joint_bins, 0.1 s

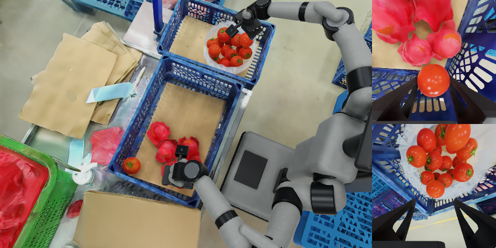R joints -71 57 -85 -62 19 22 -62, 417 -467 236, -8 -3 -100, 86 -51 -6, 85. L joints 30 136 60 -124 51 47 -73, 414 268 335, -13 3 -99, -96 -25 12, 64. Camera 366 327 1448, 10 -23 -97, -92 -40 0

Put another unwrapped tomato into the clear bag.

116 132 129 122 133 131 118 243 127 107 129 125 125 109 132 174
